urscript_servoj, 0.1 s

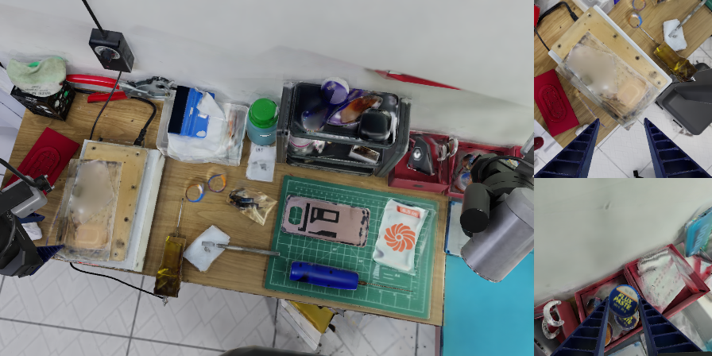R joints -43 -70 53 -107 -23 67 0, 487 -388 98, 65 -33 -68, -46 -89 0, 38. L joints -46 128 -74 -128 128 28 142, 256 370 172, 30 -30 -91, -71 -70 0, 57. Camera 168 9 961, 27 3 -96, 13 -99 0
servoj([-0.7514, -1.2243, 0.9248, -1.8745, -0.3972, 1.1759, -0.0018]) # right
rq_move(162) # right
servoj([-0.8078, 2.2341, -1.2946, -2.2284, 2.2293, 0.4892, 2.4697]) # left
rq_move(114) # left

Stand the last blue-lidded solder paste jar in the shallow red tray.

servoj([-0.7789, -1.1883, 0.9283, -1.8067, -0.4076, 1.1561, -0.0317]) # right
rq_move(178) # right
rq_move(113) # left
